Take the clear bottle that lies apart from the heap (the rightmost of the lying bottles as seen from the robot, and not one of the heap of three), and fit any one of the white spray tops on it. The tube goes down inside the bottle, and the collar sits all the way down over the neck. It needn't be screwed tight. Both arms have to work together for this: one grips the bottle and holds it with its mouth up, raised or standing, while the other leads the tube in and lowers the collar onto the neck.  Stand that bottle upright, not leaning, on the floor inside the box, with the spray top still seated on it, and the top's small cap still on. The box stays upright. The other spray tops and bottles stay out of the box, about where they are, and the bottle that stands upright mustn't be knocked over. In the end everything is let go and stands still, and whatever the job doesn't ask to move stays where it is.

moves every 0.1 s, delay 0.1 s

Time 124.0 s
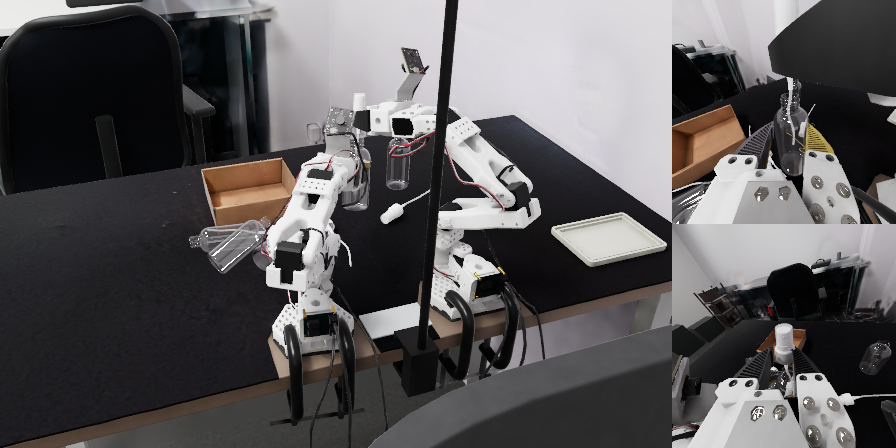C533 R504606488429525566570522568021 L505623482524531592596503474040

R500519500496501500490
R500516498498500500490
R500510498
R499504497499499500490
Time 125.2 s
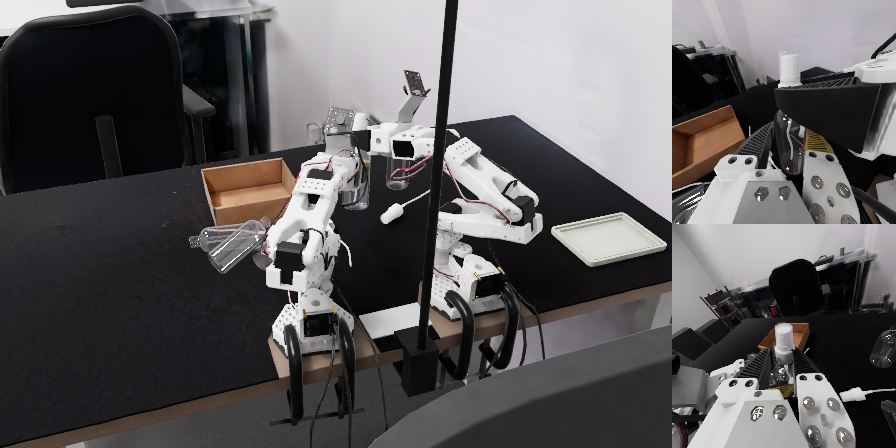C533 R503613486426522564568525569021 L505623482524531592596503474040

R499507499
R500507500
R500506500
R500505500
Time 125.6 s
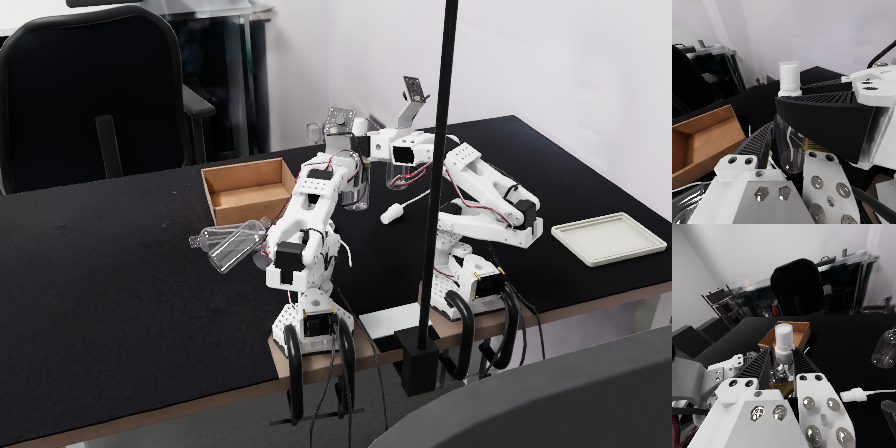C533 R503615485426522563567524570021 L505623482524531592596503474040

R500504500
R500504500
R500504500
R500504500
R500504500
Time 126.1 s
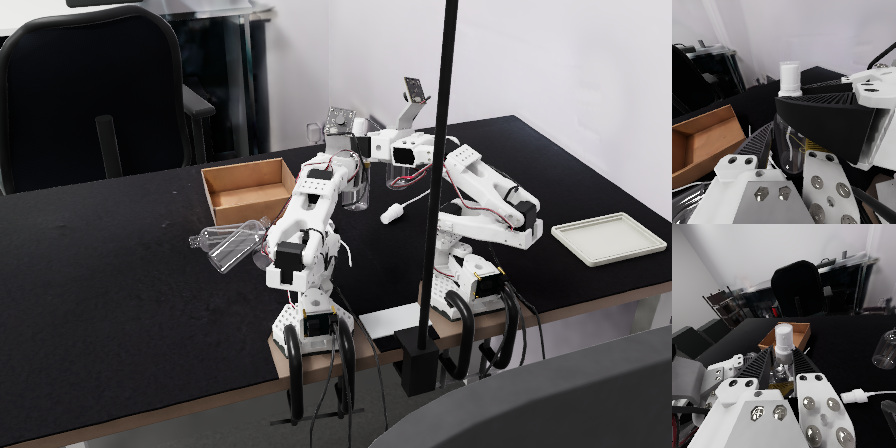C533 R503615485425521563567524570021 L505623482524531592596503474039

R500503500
R500502500
hold
R499500500500500499520
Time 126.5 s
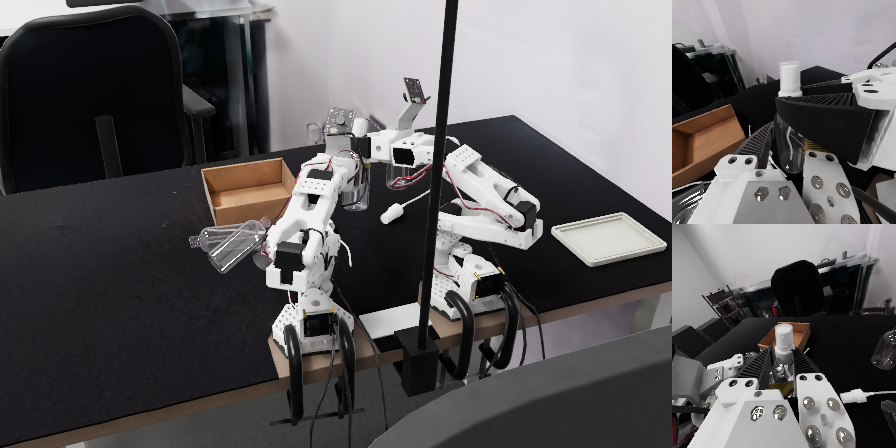C533 R503615485426521563567524571021 L505623482524531592596503474039

R499499499500499499520
R501496498500499500521
R502494497500499501510
R505487493501499502505
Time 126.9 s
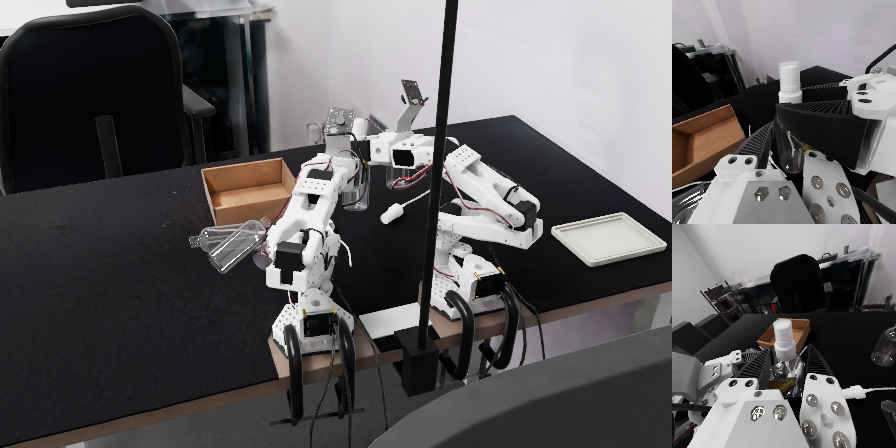C533 R503617485426525562567523571042 L505623482524531592596503474039

R509482490
R516478490502501503500
R521478490502503503500
R528482493503508499500 L493498508501496500490
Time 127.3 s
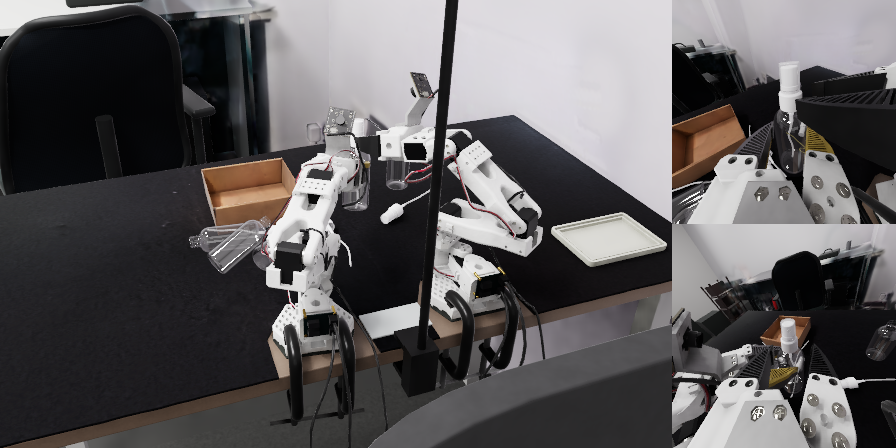C533 R507613481425527561566523571045 L505623482524531592596503474039

R533486497503512495500 L487497515502492500490
R533489500503515493500 L481498520502489500490
R532492501502517492500 L478499521502488500490
R520493501502511496500 L474500522502487501490
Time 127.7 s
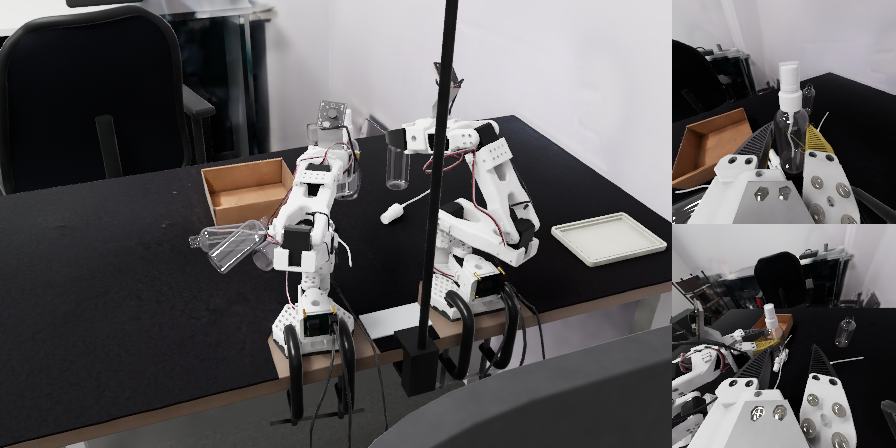C533 R519610479439534571578515560045 L499621488513527595599503486039

R507494501503505500500 L472500523503487501490
R502495500502502501500 L479501516502491501490
R503495500 L478502514502491501490
R503496500502502502500 L473502517504489501490
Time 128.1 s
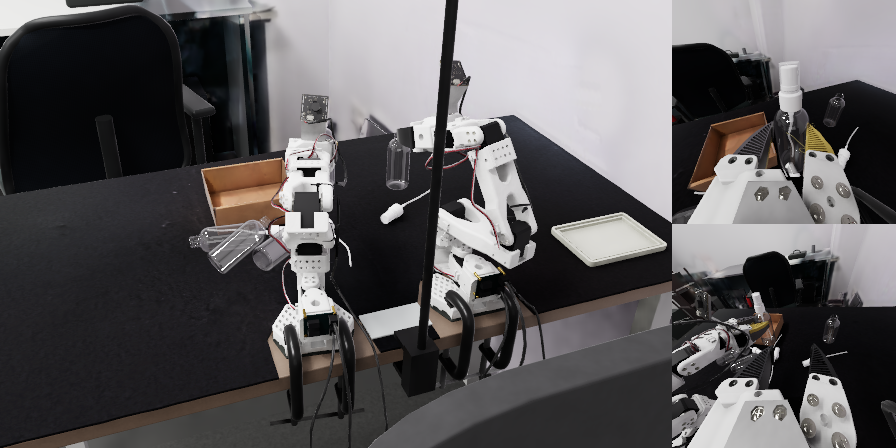C533 R522609479443535575582512556045 L489621496497523597600504502039

R502496500502502502500 L474503516503490501490
R501497500 L476505513502491501490
R501498500 L476505512503492502490
L479506510502493502490
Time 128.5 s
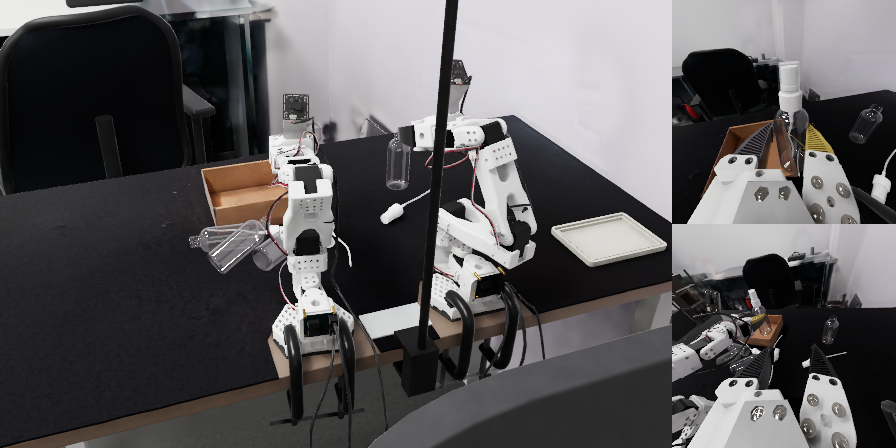C533 R522609480444534575582512556045 L479622503483517597599505516039

L486504506501495501490
L488504504501496500490
L489503504501496501490
L489504504501497501490
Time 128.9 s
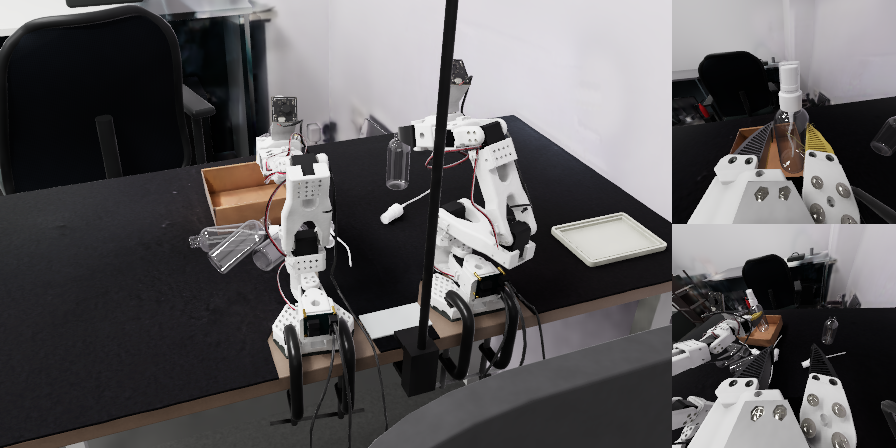C533 R523609480444534576582512555045 L473623505477515596597506523039

L491503503501497501490
L492503502
L493503503500498501490
L493502503501498501490
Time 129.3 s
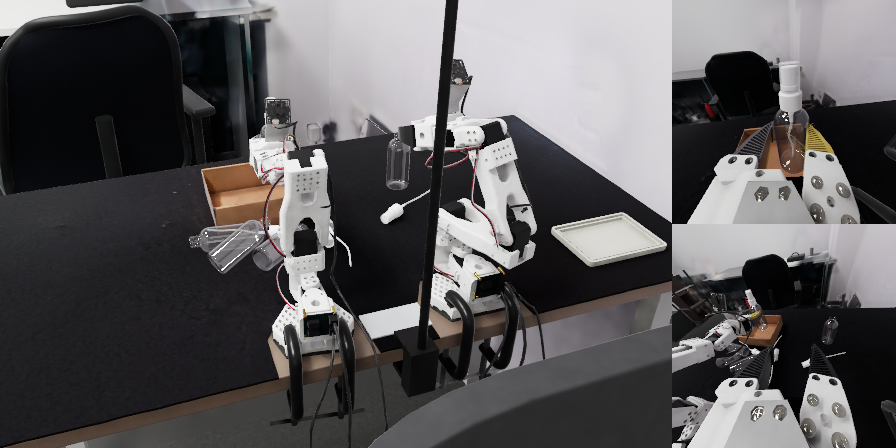C533 R523609480444534576582512555045 L470624507473513595596506526039

L492503502501498501490
L495502501
L498502500
hold
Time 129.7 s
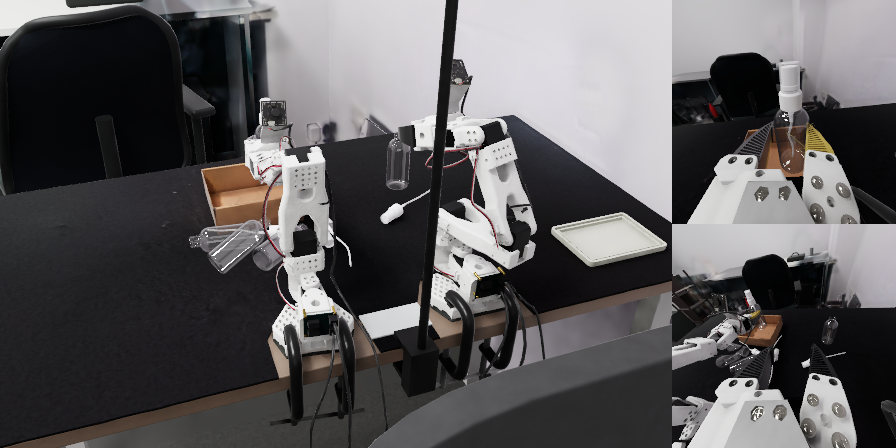C533 R523609480444534576582512555045 L468625508471512595596506529039

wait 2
L499512500
L499523500
L500519500
L500519499497500499490
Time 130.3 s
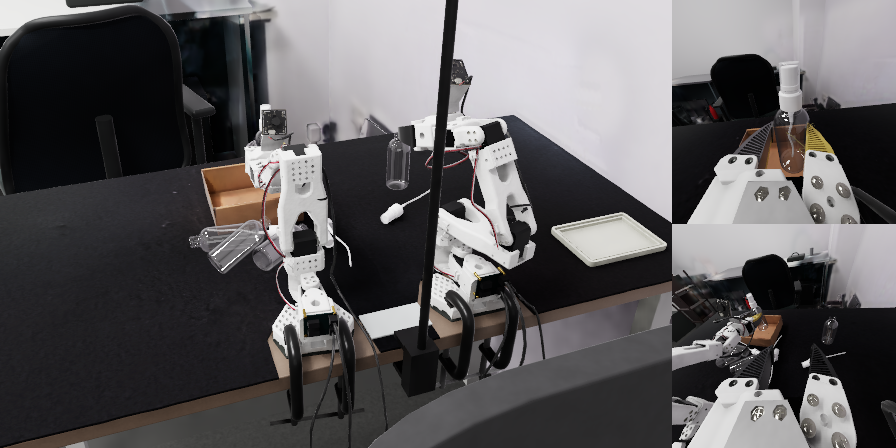C533 R523609480444534576582512555045 L468629508471510595595507529039

L500518499
L500517498
L500513499
L500514499
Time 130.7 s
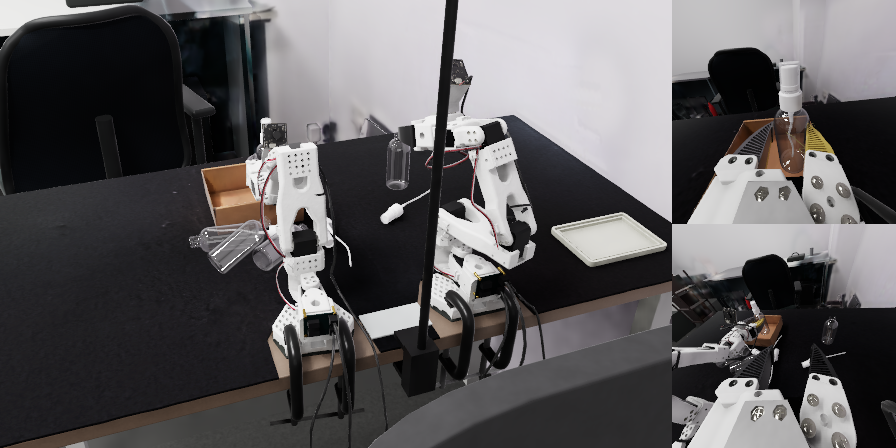C533 R523609480444534576582512555045 L468634508470510595595507529039

L500513499
L500509499
L500508499
L500508499
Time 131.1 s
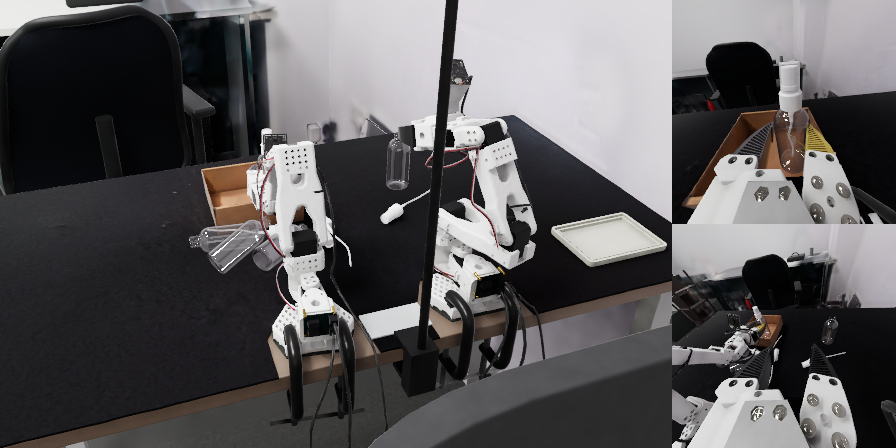C533 R523609480444534576582512555045 L468639508470512595595507529039

L500507500
L500507500
L500505500
L500503500
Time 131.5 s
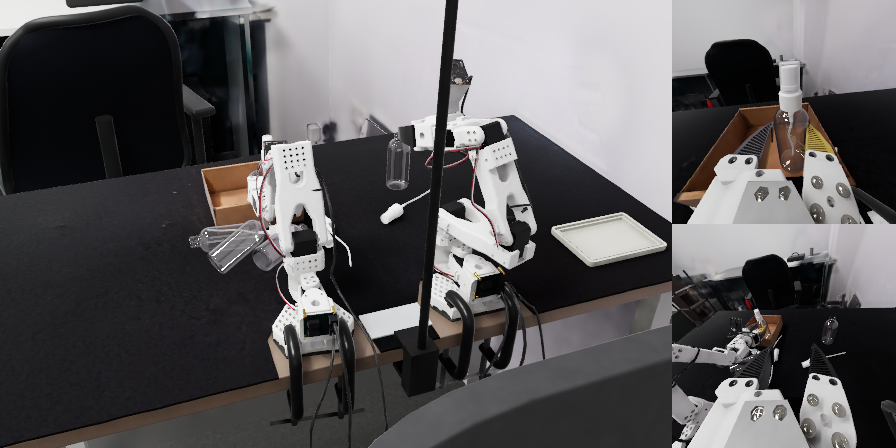C533 R523609480444534576582512555045 L468641508470512595595507529039

hold
hold
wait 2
L500503499
L500504499
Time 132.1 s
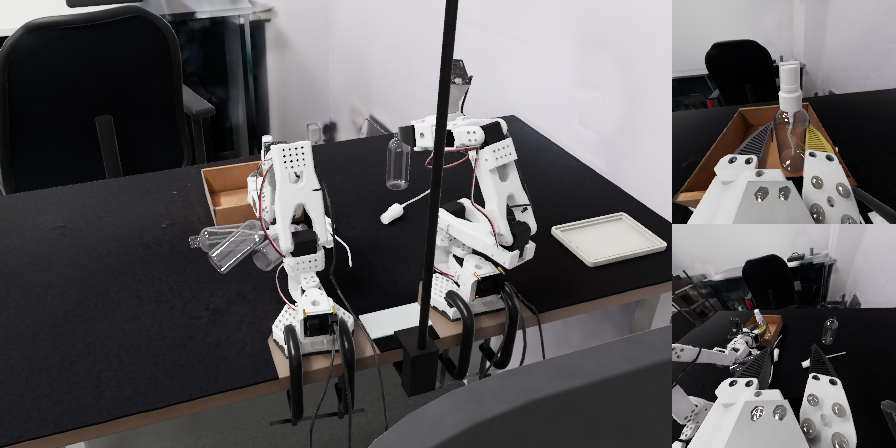C533 R523609480444534576582512555045 L468641508470511595595507529039

L499503500499500499514
L499503500499500499513
L498500499499499500519
L496498498500499500511
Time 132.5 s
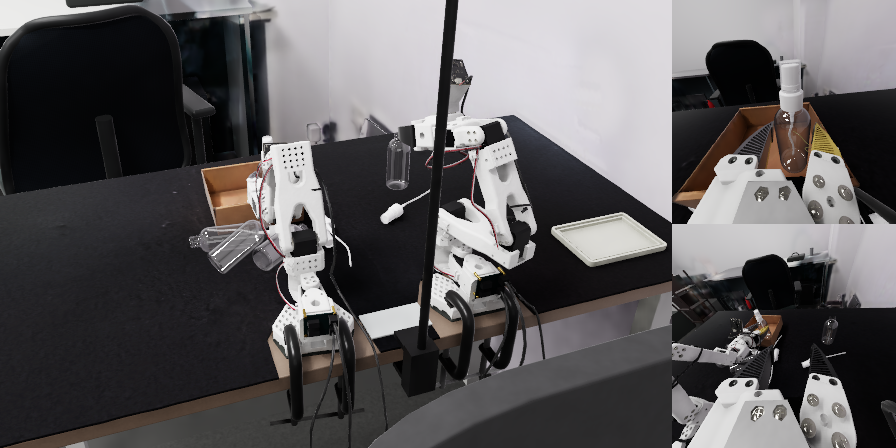C533 R523609480444534576582512555045 L467642508470511595595507529051

L497488497498499499507
L499480496495499498500
L501469492493500497500
L502466487490499496500
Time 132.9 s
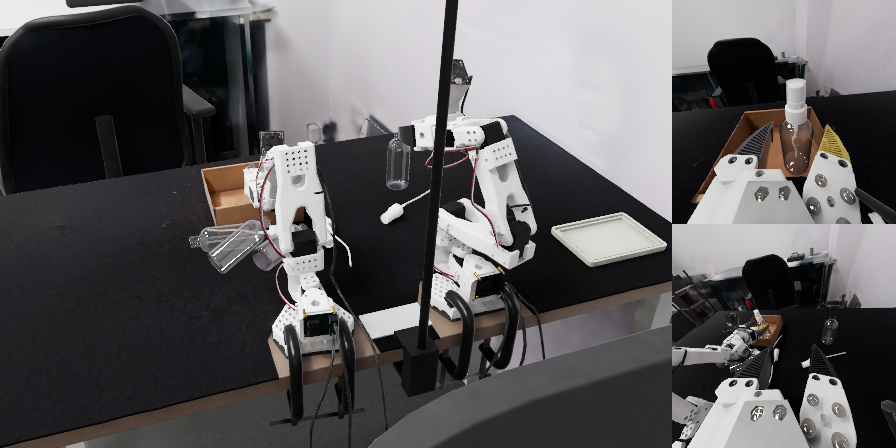C533 R523609480444534576582512555045 L466637507469517593595507530059

L504463482491500497500
L506465479491500497500
L507467477491500497500
L508467476492500497500
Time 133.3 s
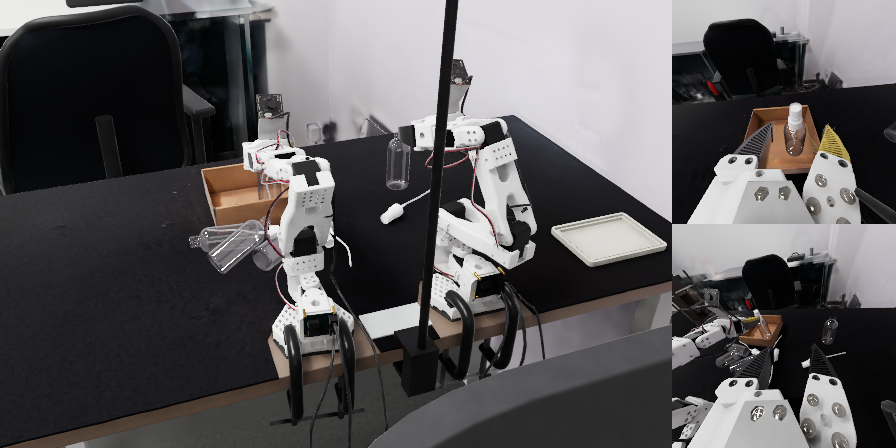C533 R523609480444534576582512555045 L468624499470536588595506530059

L504479485497500499500
L501490496
hold
hold
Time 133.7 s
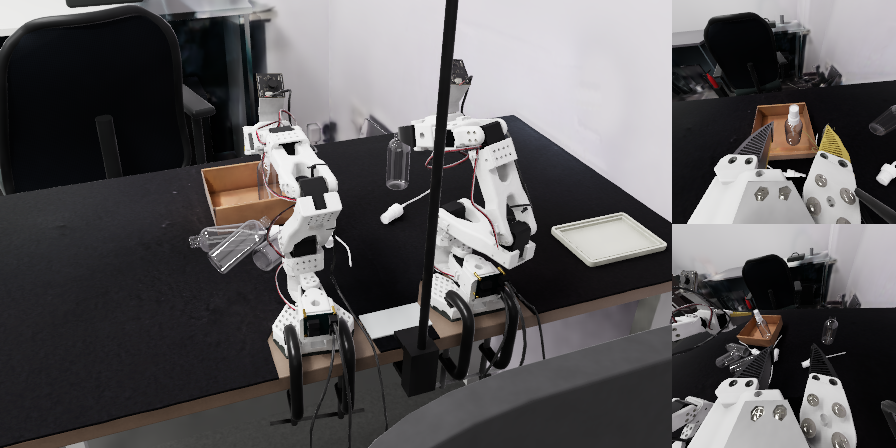C533 R523609480444534576582512555045 L470618495471542586595506530060

L500498499
hold
hold
hold
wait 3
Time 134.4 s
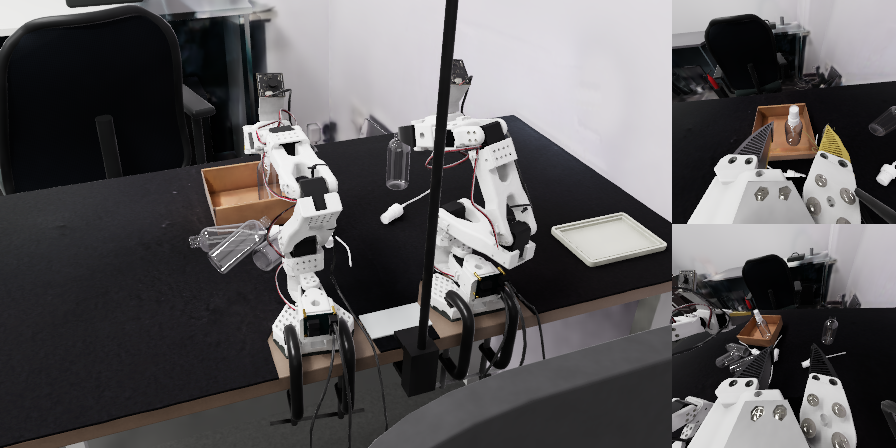C533 R523609480444534576582512555045 L470617494471541586595506530060

hold
hold
hold
hold
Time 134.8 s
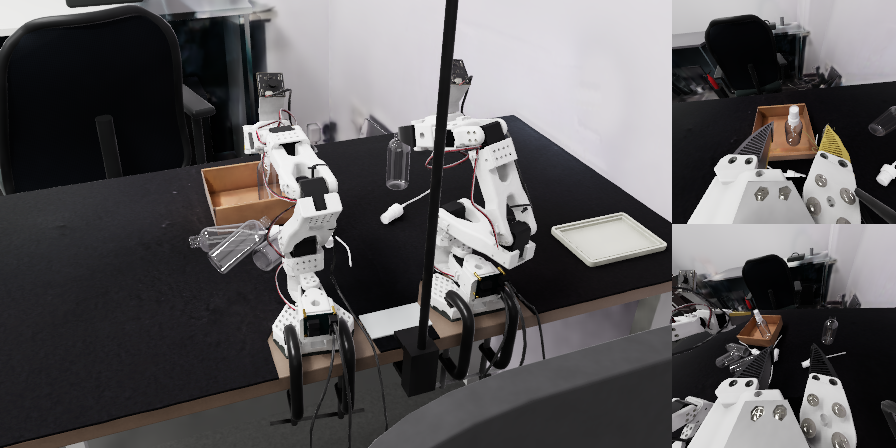C533 R523609480444534576582512555045 L470617494471541586595506530060

hold
hold
hold
hold
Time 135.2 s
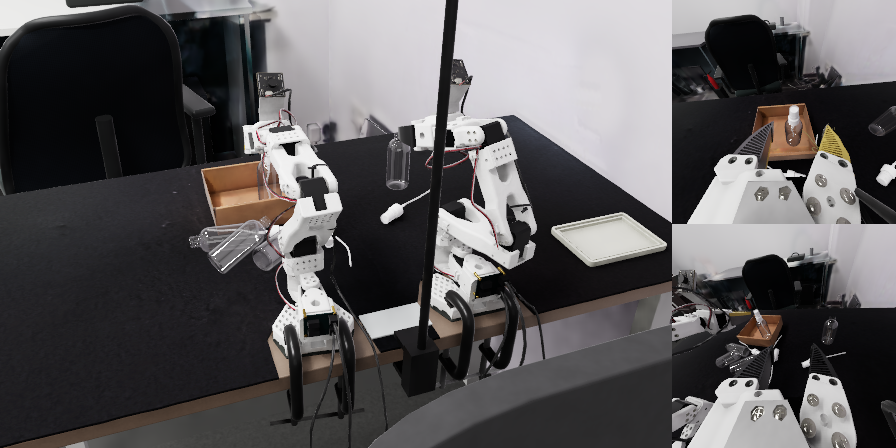C533 R523609480444534576582512555045 L470617494471541586595506530060

hold
hold
hold
hold
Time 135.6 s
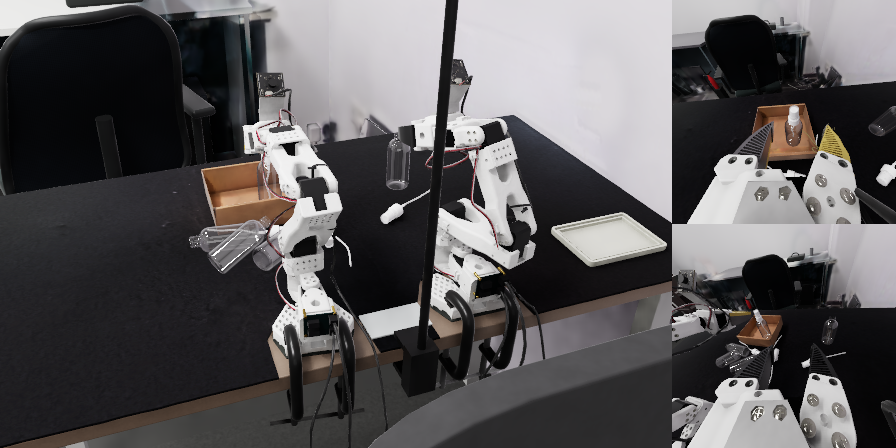C533 R523609480444534576582512555045 L470617494471541586595506530060

done
